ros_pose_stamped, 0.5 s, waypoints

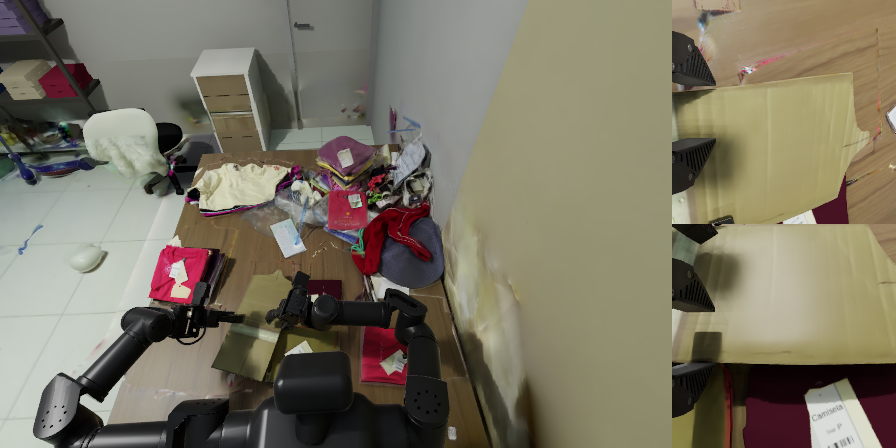R 383 163 71, 12 45 -89, -25 -85 -46, 47. L 415 314 76, 35 -40 -85, -37 -89 27, 48. Camera -86 -61 1187, 64 -1 -77, -5 -100 -3
right_pose: {position: {x: 0.3827, y: 0.1633, z: 0.0714}, orientation: {x: -0.961, y: 0.139, z: -0.029, w: 0.236}}
right_gripper: {position: 0.0473}
left_pose: {position: {x: 0.4147, y: 0.3140, z: 0.0765}, orientation: {x: 0.949, y: -0.155, z: 0.212, w: 0.175}}
left_gripper: {position: 0.0479}

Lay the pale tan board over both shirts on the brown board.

right_pose: {position: {x: 0.3772, y: 0.0983, z: 0.0761}, orientation: {x: -0.973, y: 0.102, z: -0.023, w: 0.204}}
right_gripper: {position: 0.0443}
left_pose: {position: {x: 0.3851, y: 0.2200, z: 0.0785}, orientation: {x: 0.950, y: -0.134, z: 0.209, w: 0.190}}
left_gripper: {position: 0.0445}
